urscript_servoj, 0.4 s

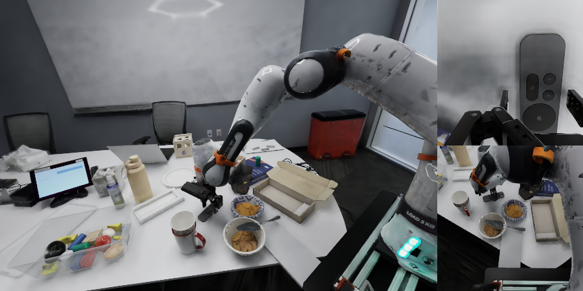R joints 19 56 9 -94 -15 150 106, 581 303 18, -1 0 -100, 94 34 0, 68. Camera 12 584 626, 77 -48 -41, -56 -83 -7
servoj([0.3277, 0.9736, 0.1540, -1.6425, -0.2573, 2.6177, 1.8542])
rq_move(59)

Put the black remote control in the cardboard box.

servoj([0.3376, 0.9917, 0.1444, -1.6187, -0.2659, 2.6128, 1.8530])
rq_move(233)
